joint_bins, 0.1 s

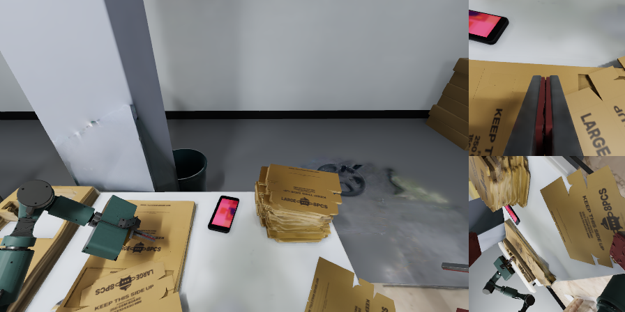R joints 117 -69 116 119 69 -108 -108, 416 -462 188, 48 62 -61, -63 -24 -74, 86. L joints -124 -91 94 -100 -51 105 61, 575 237 123, 6 -75 -66, -100 -6 -2, 0. Base. Camera 204 -1 682, 81 0 -58, 0 -100 0

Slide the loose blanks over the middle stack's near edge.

128 128 128 128 128 128 128 255 143 143 135 121 118 116 129 0 128 128 128
